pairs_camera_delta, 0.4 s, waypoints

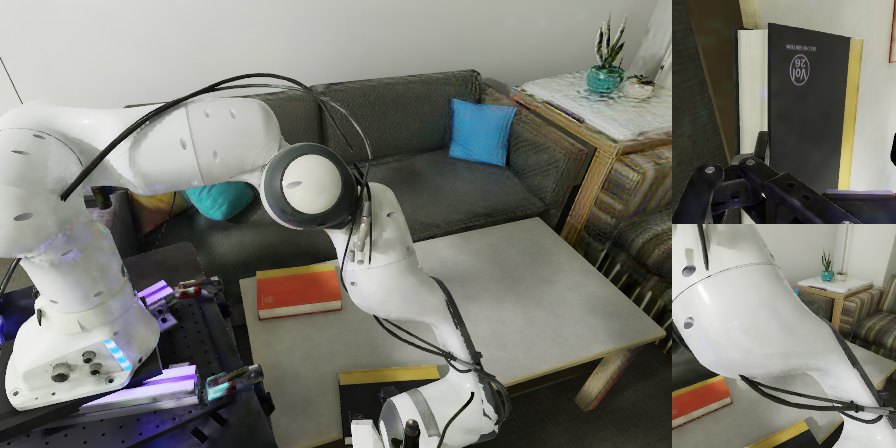R 99 407 895, -19 9 98, -6 -100 8, 88. Camera 971, 0 -78 -62

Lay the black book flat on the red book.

position x=+23 y=+55 z=-2 rotation rx=+7.8 ry=+14.0 rz=+1.2 grip=+1
